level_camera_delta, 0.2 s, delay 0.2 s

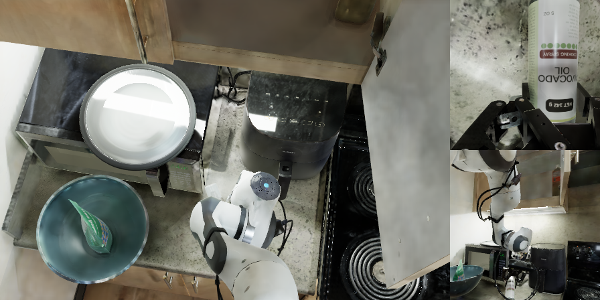R -1 1447 390, -26 96 2, -85 -22 -47, 53. Camera 1532, 0 92 39, 100 0 0

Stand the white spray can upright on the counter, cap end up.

R478484499527479525460
